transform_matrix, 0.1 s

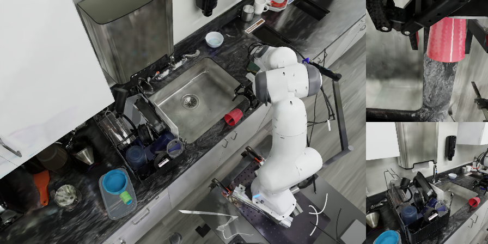R 382 -216 114, 3 80 -61, -100 0 -4, 88. Camera 46 510 1354, 34 -32 -89, -68 -73 0
matrix: 0.030 -0.999 0.028 0.382 -0.606 0.004 0.796 -0.216 -0.795 -0.041 -0.605 0.114; gripper: 0.088

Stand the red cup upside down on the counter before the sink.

matrix: -0.019 -1.000 0.022 0.382 -0.604 0.029 0.796 -0.220 -0.797 0.002 -0.605 0.094
